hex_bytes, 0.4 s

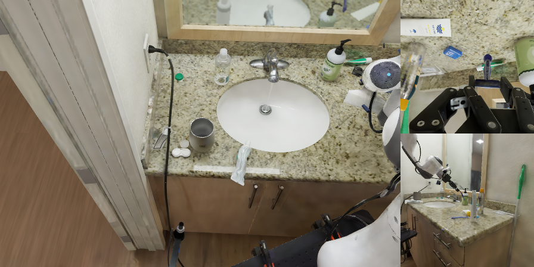R 574 903 792, 34 72 61, -88 1 48, 39. Camera 1073, 0 84 54, 100 0 0

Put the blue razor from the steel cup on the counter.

91C7999957FD81580AFFB
